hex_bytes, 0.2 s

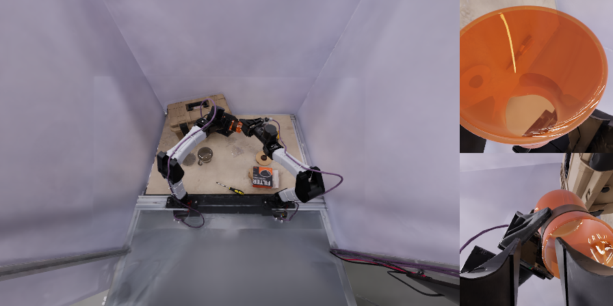R 76 643 555, -58 2 81, -3 100 -4, 37. L 29 680 567, 44 64 63, 28 -76 58, 72. Camera 961, 1 88 48, 100 -1 0

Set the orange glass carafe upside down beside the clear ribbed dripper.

8667E075880B80280290C800800800800800800A30
